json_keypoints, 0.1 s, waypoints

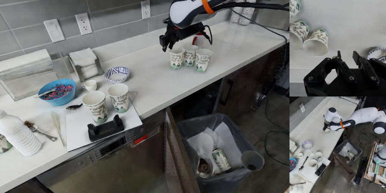R 776 29 170, 38 0 -92, -5 100 -2, 39. Camera 160 519 517, 67 -36 -65, -52 -85 -7
{"arm": {"points": [730.1, 29.6, 280.6, 777.6, -0.1, 170.5, 774.6, 59.0, 169.1]}}

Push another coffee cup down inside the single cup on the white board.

{"arm": {"points": [768.1, -59.0, 269.7, 810.4, -91.8, 158.3, 814.8, -32.5, 158.3]}}
